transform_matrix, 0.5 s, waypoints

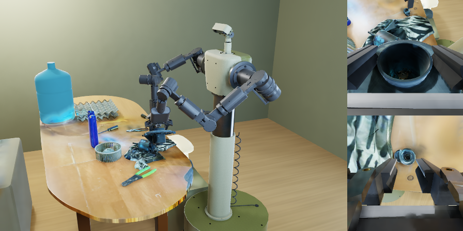R 395 -189 57, 1 0 -100, 17 -99 1, 29. L 460 90 186, -11 -63 -77, -98 17 0, 73. Camera 944 1678 871, -32 -88 -34, -94 34 0
right matrix: 0.985 0.171 0.007 0.395 0.171 -0.985 -0.004 -0.189 0.006 0.006 -1.000 0.057; gripper: 0.029
left matrix: -0.132 -0.985 -0.114 0.460 -0.758 0.174 -0.629 0.090 0.639 0.003 -0.769 0.186; gripper: 0.073

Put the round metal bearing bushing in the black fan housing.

right matrix: 0.986 0.165 0.010 0.403 0.165 -0.986 -0.004 -0.191 0.009 0.005 -1.000 0.030; gripper: 0.030
left matrix: -0.130 -0.985 -0.114 0.460 -0.759 0.173 -0.628 0.092 0.638 0.005 -0.770 0.184; gripper: 0.032
